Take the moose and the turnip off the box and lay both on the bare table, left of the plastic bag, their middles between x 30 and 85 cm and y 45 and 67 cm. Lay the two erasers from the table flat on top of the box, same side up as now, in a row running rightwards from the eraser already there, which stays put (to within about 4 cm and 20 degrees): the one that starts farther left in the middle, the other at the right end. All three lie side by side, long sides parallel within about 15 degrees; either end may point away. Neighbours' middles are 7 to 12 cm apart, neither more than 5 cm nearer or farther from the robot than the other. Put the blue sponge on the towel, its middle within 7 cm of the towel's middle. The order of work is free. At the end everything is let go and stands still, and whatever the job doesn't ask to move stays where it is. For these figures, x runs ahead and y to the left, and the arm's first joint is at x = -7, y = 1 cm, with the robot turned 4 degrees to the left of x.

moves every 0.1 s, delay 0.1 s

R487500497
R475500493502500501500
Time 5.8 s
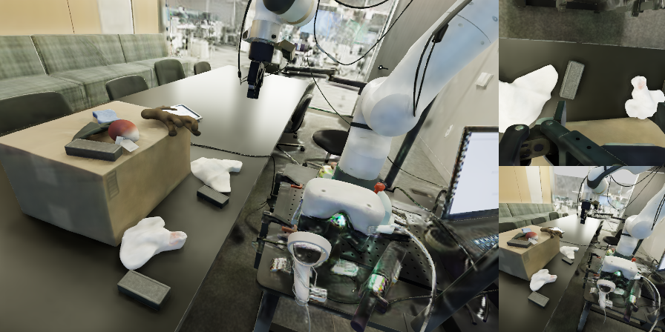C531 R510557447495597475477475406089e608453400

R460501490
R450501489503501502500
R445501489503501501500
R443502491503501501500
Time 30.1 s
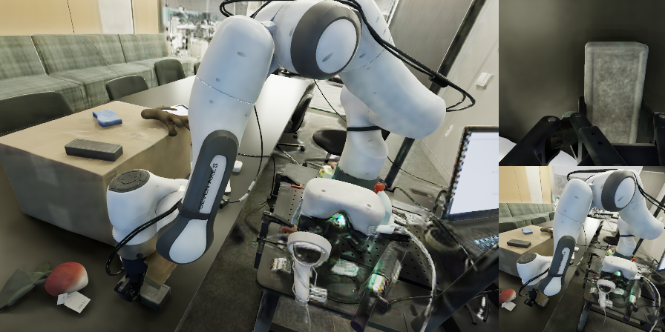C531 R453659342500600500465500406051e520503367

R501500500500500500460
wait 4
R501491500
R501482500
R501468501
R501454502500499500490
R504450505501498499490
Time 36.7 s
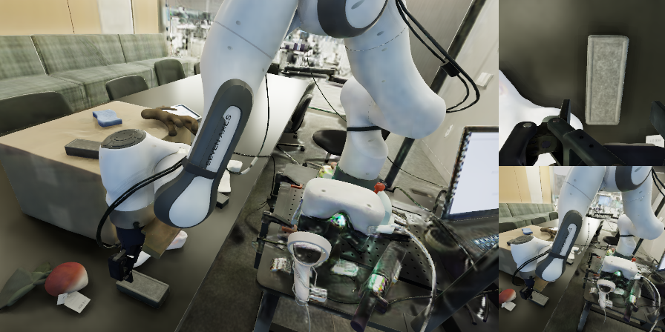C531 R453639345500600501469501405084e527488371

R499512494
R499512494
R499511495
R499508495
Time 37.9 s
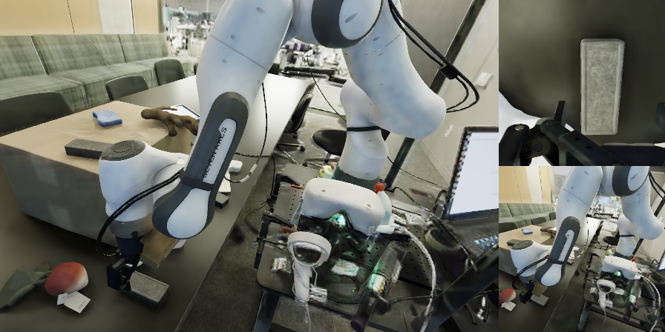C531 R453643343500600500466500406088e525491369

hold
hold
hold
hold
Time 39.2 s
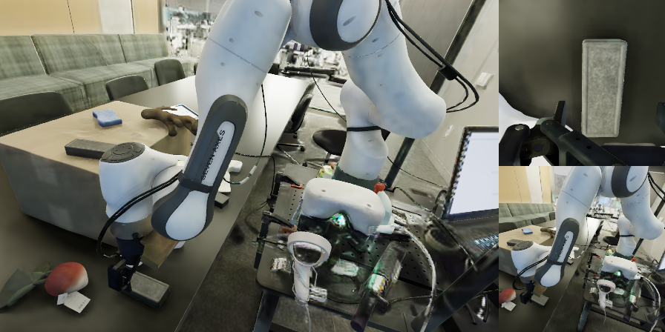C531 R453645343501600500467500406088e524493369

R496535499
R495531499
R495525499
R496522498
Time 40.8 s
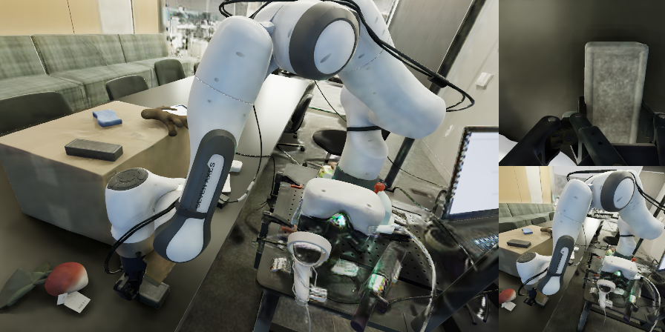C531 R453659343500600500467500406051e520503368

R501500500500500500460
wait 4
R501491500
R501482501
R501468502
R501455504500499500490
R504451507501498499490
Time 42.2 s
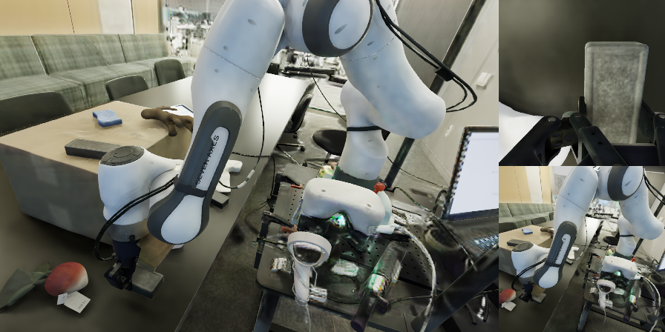C531 R450646342498600498468497405051e523495370

R511492510502499498490
R510493509502499498490
R508492508
R506492507
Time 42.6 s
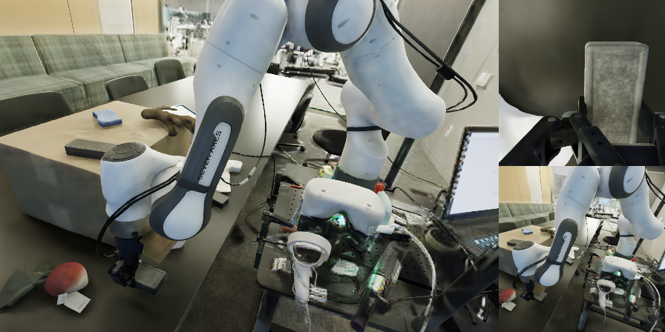C531 R451645344499600498469498405051e524493370

R504492505
R503495503
R501498501
hold
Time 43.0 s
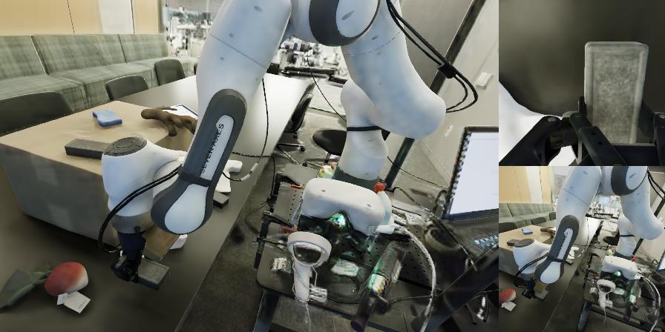C531 R453643345500600499469499405051e525491371

R499502499
R499502499
R499502499
R499502499
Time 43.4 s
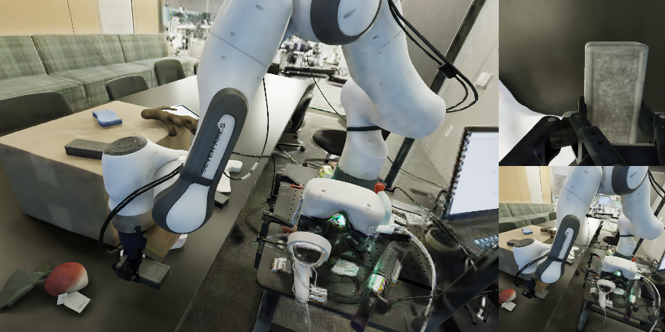C531 R453642345500600500470500405051e525490371

R499502500
R498502500
R498502500
R499502500
R499502499
R499502499
R498488503
R497474507500499500490
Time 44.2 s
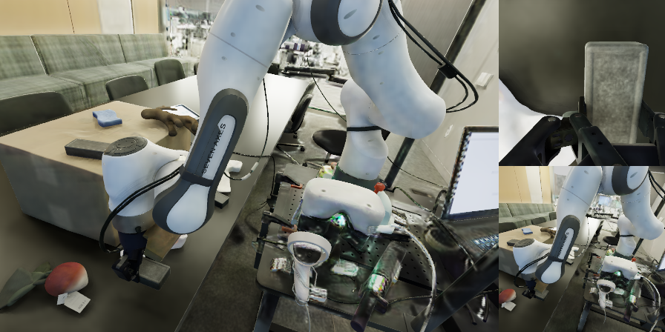C531 R453643345500600500469500405051e526489371

R496453517500498500490
R497434525500496500490
R499422535499495500490
R503418541499494499490
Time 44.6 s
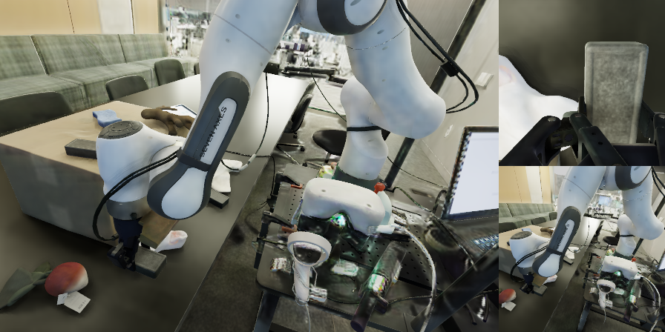C531 R449631350499600501470501404051e530483374

R505419547499493499490
R506423549499493499490
R505427549498492499490
R504430549498492499490
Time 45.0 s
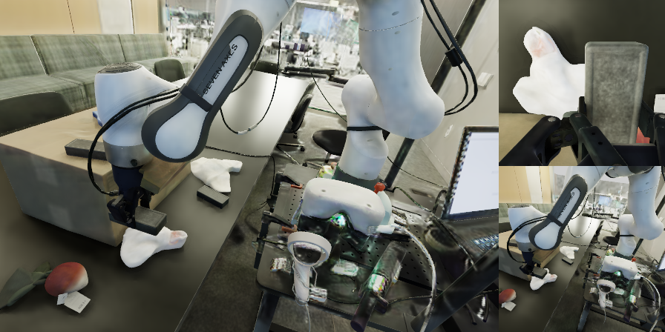C531 R447609364500600501475501403051e538471383

R500432549498492499490
R497434549499492500490
R489439550499491500490
R481443551499491500490
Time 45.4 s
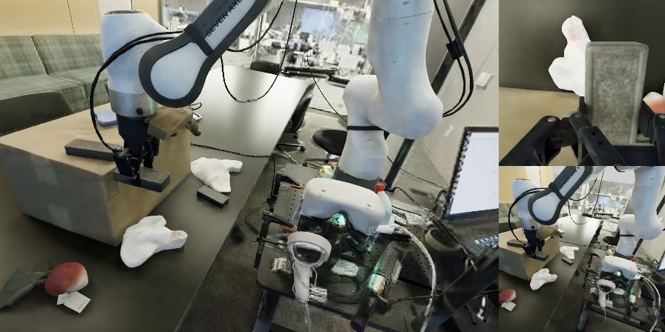C531 R446592377500600501479501402051e546464390

R474456546499492500490
R469468541499493500490
R467478536499493500490
R472487524499494499490
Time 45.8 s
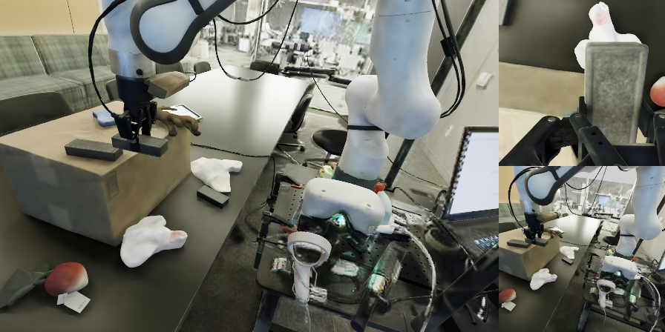C531 R439578394500600501484501401051e548462395

R469494523498494499490
R465497524498494499490
R460498528498494500490
R465499523497495500490
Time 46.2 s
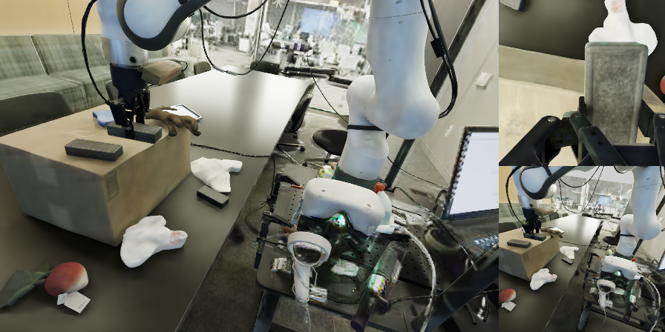C531 R432575402500600503488503401051e544465396

R464502523497495500490
R462505523496495500490
R459507525496495500490
R464507520496496500490
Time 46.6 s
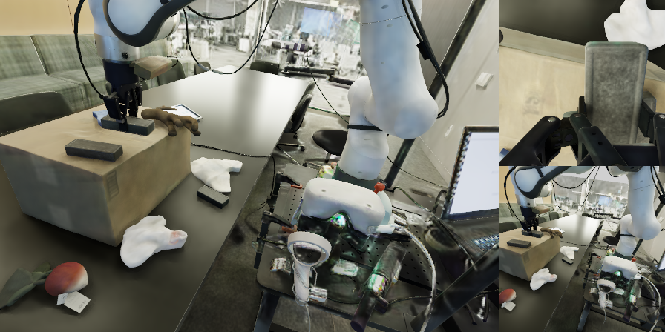C531 R425576410500600503490503401051e538469398

R464514520496496500490
R465520518496495500490
R466523517496495500490
R469521514496496500490
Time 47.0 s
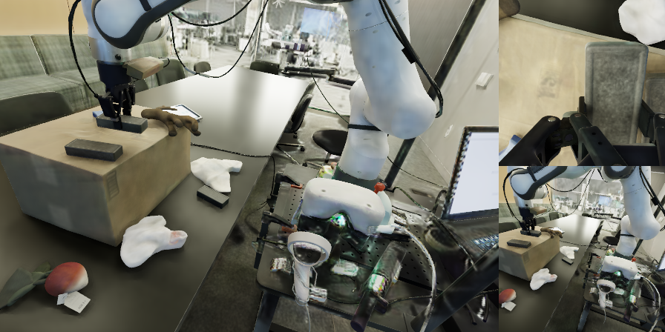C531 R417580419501600504492504400051e530476400

R475521508495496501490
R481520501495497501490
R486518497495497501490
R488515495495497502490
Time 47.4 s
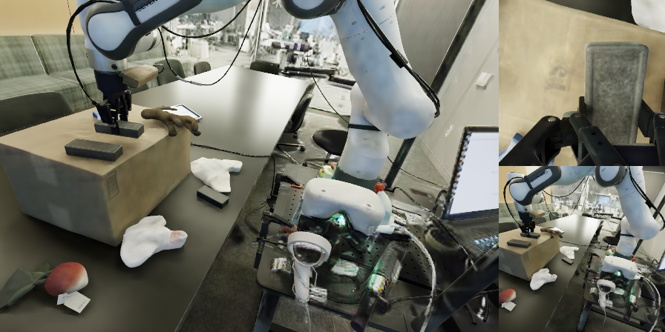C531 R414586422502600504493504400051e525482401

R488511495495497502490
R488509495495497503490
R488509495495498503490
R488509496495498503490
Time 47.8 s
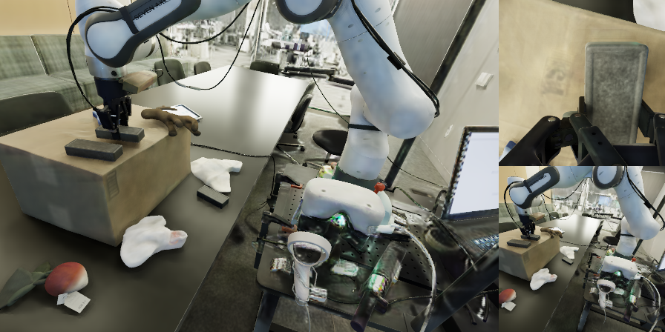C531 R414590422503600504494504400051e524484401

R488510496495498503490
R488509496495498503490
R488507495495498504490
R488504495495498504490
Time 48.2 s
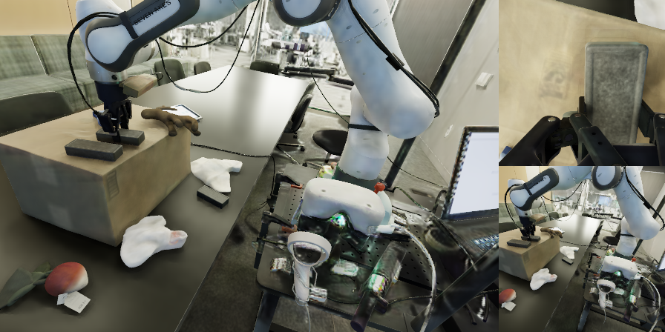C531 R414593422503600504494504400051e523485401

R488502495495498504490
R489501495495498503490
R490501495495498503523
R490501495495498503523
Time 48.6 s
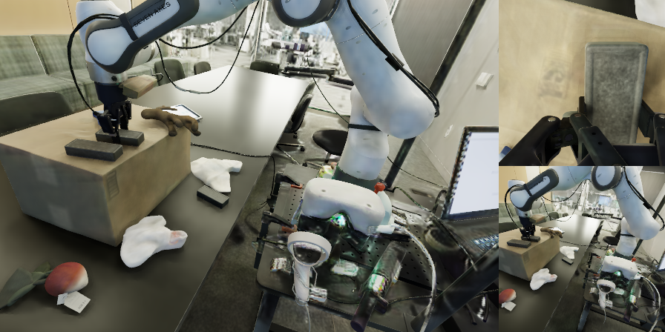C531 R413593422503600504494504400051e523485402

R491501496496498503523
R493501498498499502517
R496501499499499501508
R498501499
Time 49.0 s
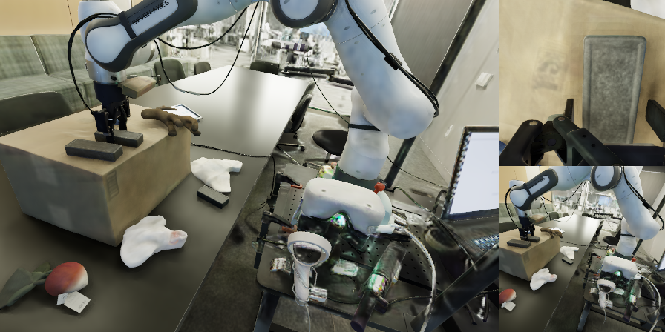C531 R411593421500600500496500400074e522486402

hold
hold
hold
hold
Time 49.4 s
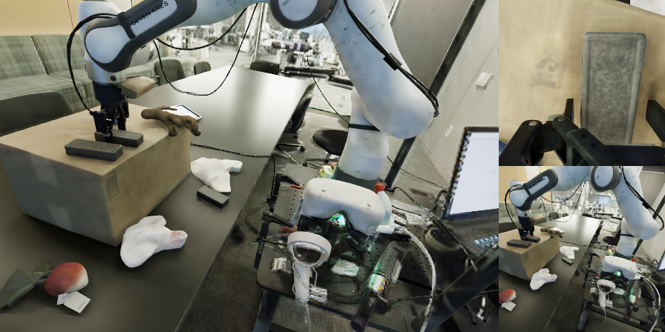C531 R410593421500600500496500400074e522486403

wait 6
R501486501501502500500
R500474501501504501500
R497464507503511504500
R496458513504518506500
R494462519505523508500
R492468522506525509500
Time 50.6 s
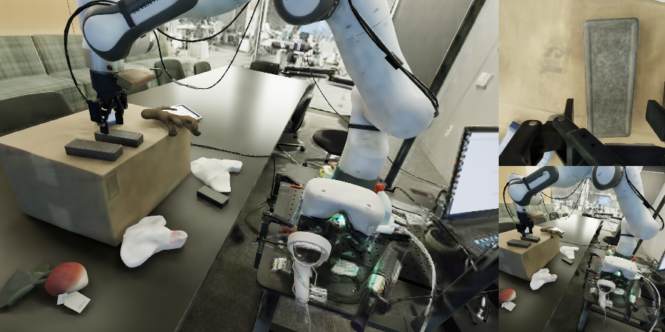C531 R407585423495600501486501401074e524484402

R492478523507526509515
R492486524507526509515
R492491525508526509513
R491493527508526509500
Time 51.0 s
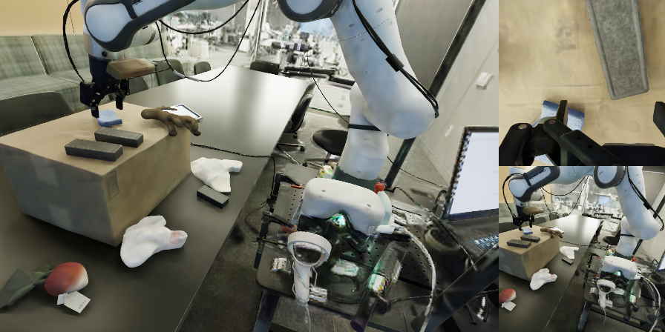C531 R402578430486599508462502407087e525482401

R490496529508526509500
R488499530508526509500
R487503530508525509500
R486505527508522508500
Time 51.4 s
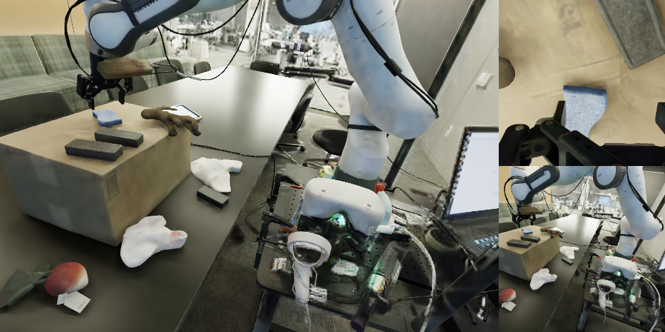C531 R398576438479596517440502420089e524483400

R486505524507519507500
R489503516506513504500
R490503514506510503500
R491503513505508503500
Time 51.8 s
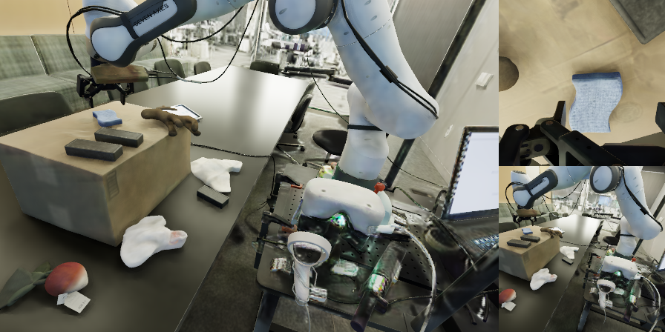C531 R395578444477594525427500432089e522487398

R491503513505508503500
R492503513505508503500
R493503512505507502500
R493503511505507502500
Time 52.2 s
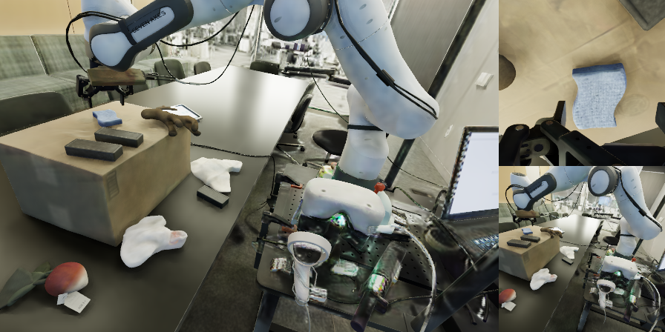C531 R393579447476593528423499437089e520489398

R493503511505507502500
R494502509505505502500
R496501507504503501500
R497500505504502500500
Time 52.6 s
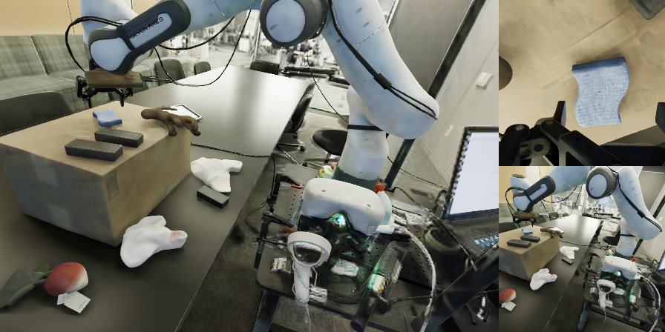C531 R391580448476592530420498440089e519491398

R498498504503502500500
R499498504503502500500
R500498505503502500500
R500499504503502500500
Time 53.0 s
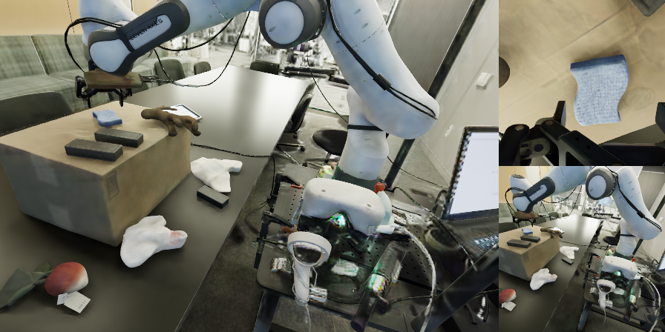C531 R391580449475592530420498440089e519491398

R500500502
hold
hold
hold
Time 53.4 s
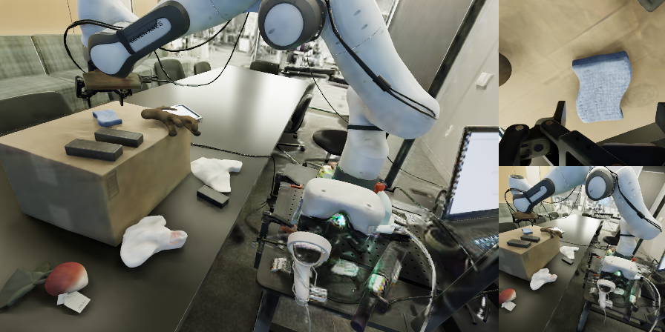C531 R391580449476591533419500441089e519492397

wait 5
R497510503500499499500
R493520507500498499500
R490530510
R487536512499497500500
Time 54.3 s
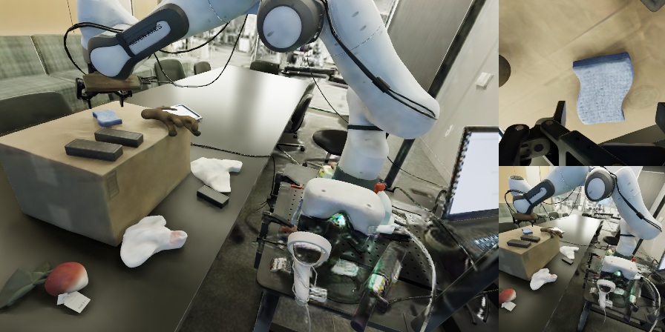C531 R391582450477591534419501441089e518494397

R487533511499497501500
R487528508498497501500
R489522506498497501500
R490518503497497502500
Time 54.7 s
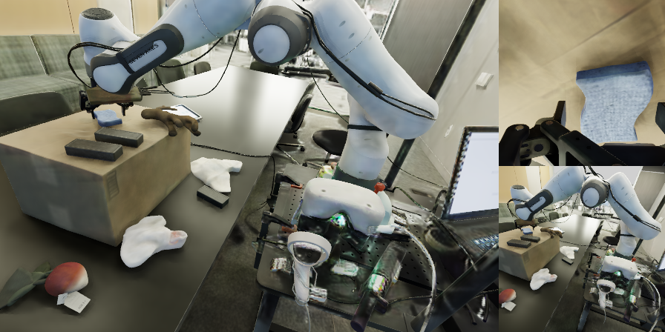C531 R389592454478591535419503441089e515500399

R491512501497497502500
R493507499497497502500
R494503498497497502500
R494501497497497502500
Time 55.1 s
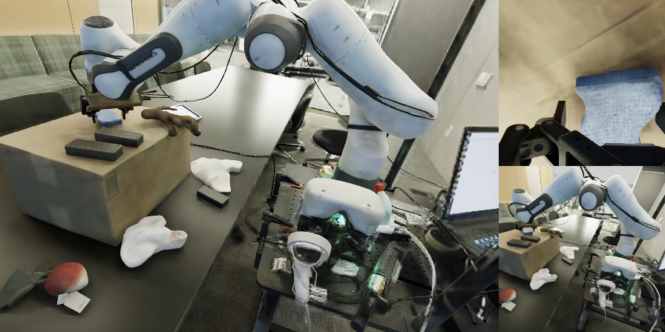C531 R388595455477591535419503441089e513503400

R495501497497497501460
R495502497497498501460
R496502498497498501460
R497502499498499501460
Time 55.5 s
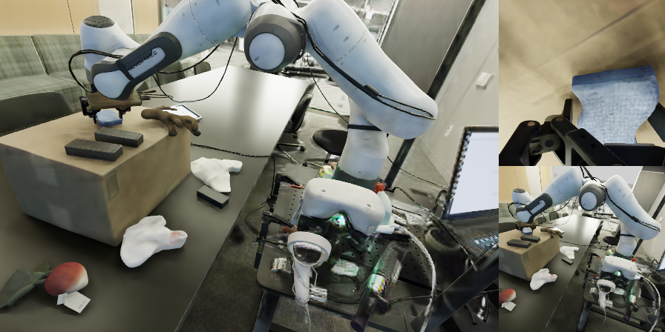C531 R388595455476591534420502440072e513503401

R498501499499499501460
R500503498499500500460
R501504497499500500460
R501504497499500500460
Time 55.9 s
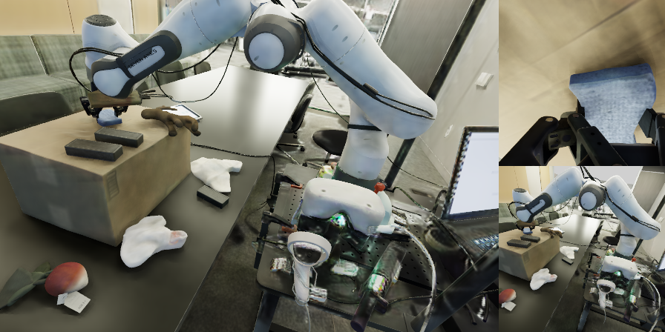C531 R387595455475591533421500439054e513503402

R501503497499500500460
R501503497
R501503498
R502503498
R502503498
R502494498
R502485499
R508473501
R514460504499500498490
R520456507
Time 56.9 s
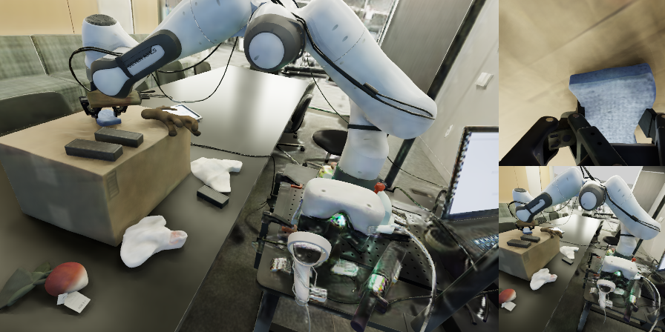C531 R386593454474591532421499439054e514502402

R528457510499500497490
R527466510499500497490
R524476508499501496490
R520484506500501497490
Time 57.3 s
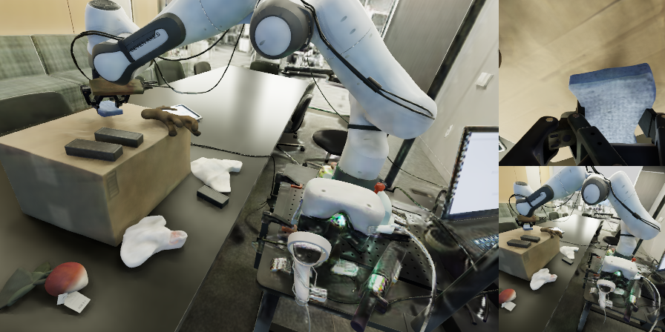C531 R389586456474592530421498438053e516497402

R516487504500501497490
R513488504
R512487503
R510487503
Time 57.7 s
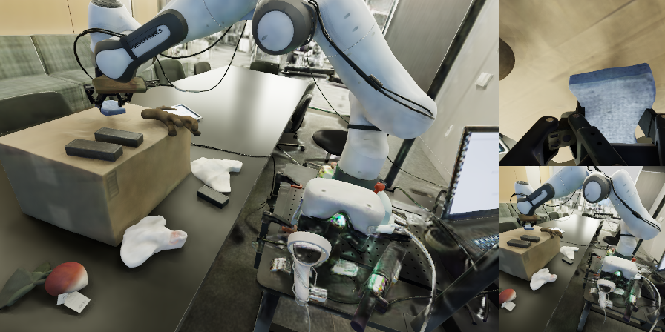C531 R391585456475592530421499438053e517494402

R509489503
R506493502
R503498502
R501501502
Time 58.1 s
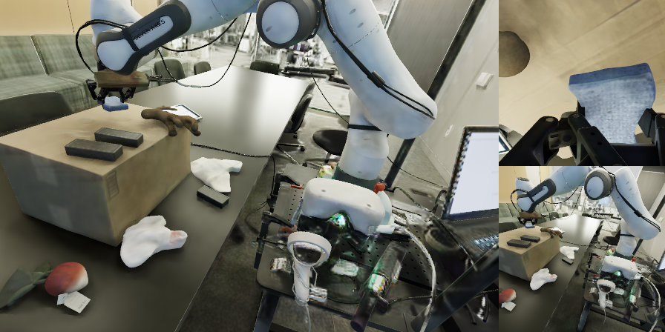C531 R393582456476593529421499439053e519492402

R499503502
R498502503
R497501503
R496501502
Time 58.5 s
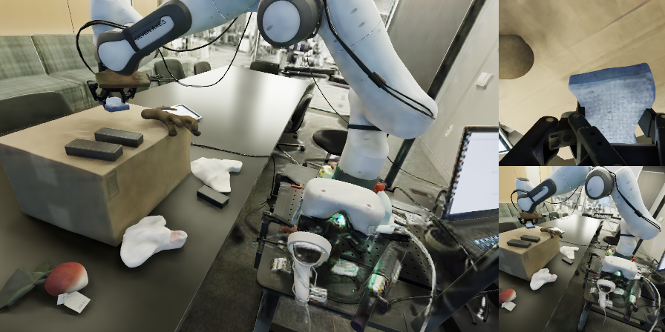C531 R394582456477593530421500438053e519491401

R496501502
R496501501
R496501501
R496501501
R508494506
R520487511500500500490
R532483516499500499490
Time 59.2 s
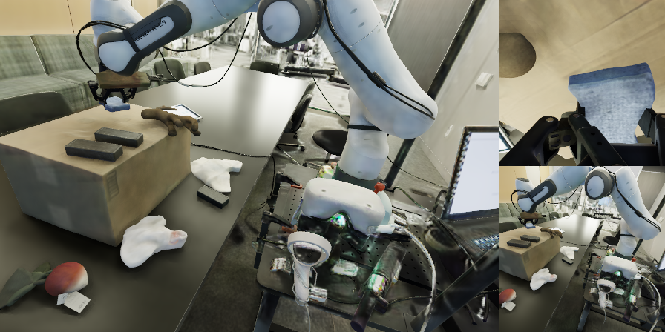C531 R394582458477592531421501439053e519491402

R544480516497499498490
R551478515496498498490
R544482508496497498490
R546484507496497498490
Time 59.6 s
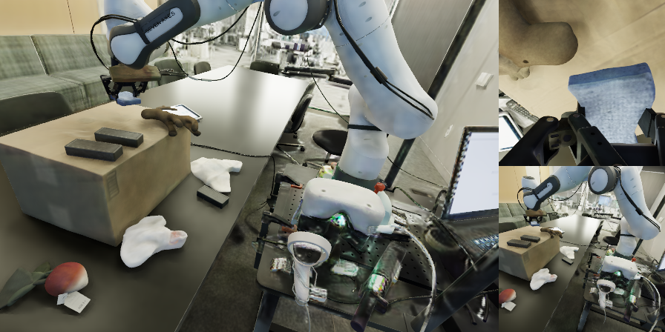C531 R403577465479593531420502440053e523485402

R548486507496497498490
R551487509496497498490
R544489506496497499490
R545490507496496499490
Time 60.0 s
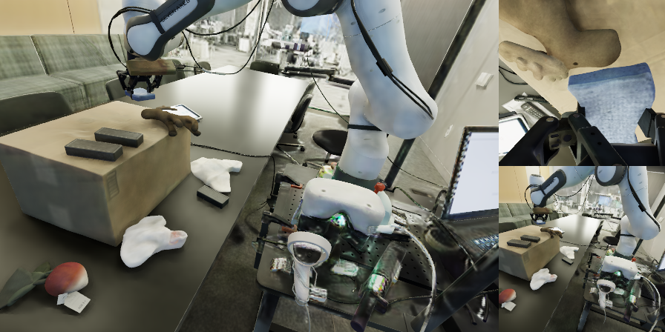C531 R414574469482594529420503440053e529477404

R547491508496496499490
R551492510496496499490
R543493507496496499490
R544495507496496499490
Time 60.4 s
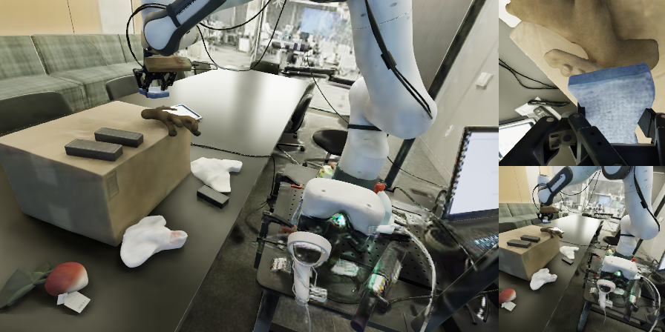C531 R426572475484595527421504439053e536471406

R545496508496496499490
R549498510496496499490
R541498507496496499490
R543501507496496499490
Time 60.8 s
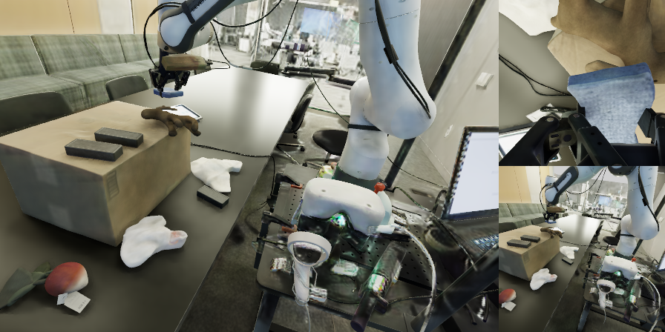C531 R436572479486596525421504439053e542467407

R543503507496496499490
R547506509496496499490
R539504506497497500490
R539508506497497500490
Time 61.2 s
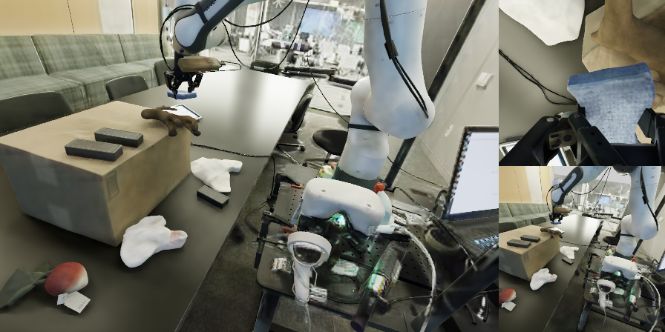C531 R449574484489597522422505438053e547464410

R540511505497496500490
R543516506496496500490
R536513504497496500490
R534517503496497501490
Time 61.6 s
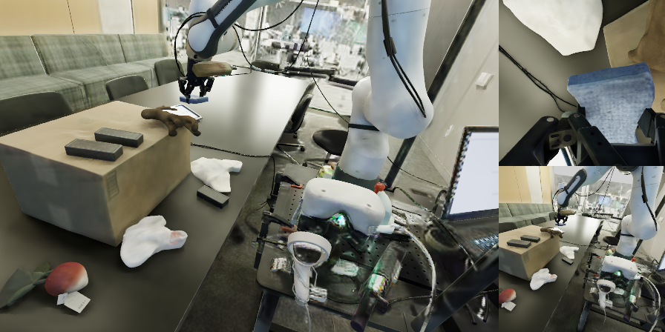C531 R460579488491597520423506437053e550462411

R531521501496497501490
R533527500495497501490
R526523498496497501490
R522528497496497501490
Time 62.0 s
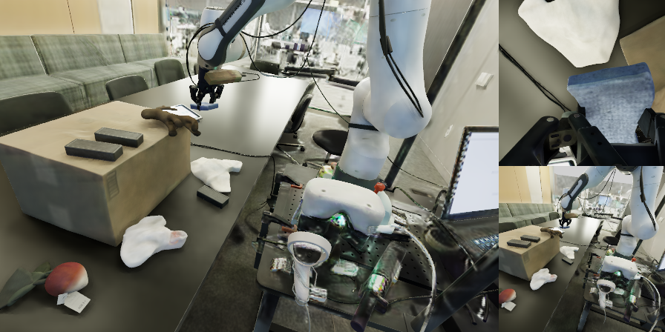C531 R469586491493598518424507436053e551462413

R518533496496497501490
R517541496496498501490
R513536497497498501490
R512539497497498500490
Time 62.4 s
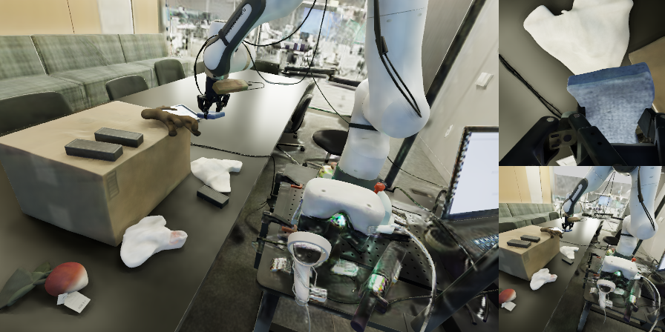C531 R476595491494599516424506435053e549464415

R510541496497498500490
R510545496496498500490
R507537497497498501490
R506540497497498501490
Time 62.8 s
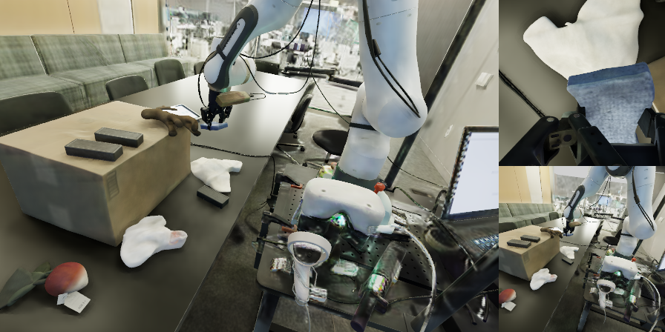C531 R479607490497599513425506434053e543468417

R505541497497498501490
R504546496497499501490
R502538497
R500540498498499501490
